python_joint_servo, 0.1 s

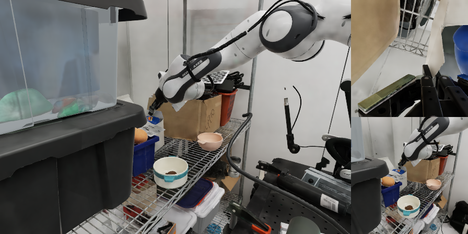R joints -16 66 12 -64 -10 169 -26, 902 -119 159, 64 -1 -77, -25 94 -23, 6. Camera 185 579 453, 60 -74 -30, -78 -63 0
arm.servo_j([-0.281, 1.149, 0.205, -1.112, -0.182, 2.949, -0.455])
arm.gripper.move(0.006)

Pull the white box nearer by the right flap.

arm.servo_j([-0.323, 1.101, 0.235, -1.184, -0.184, 2.959, -0.485])
arm.gripper.move(0.000)
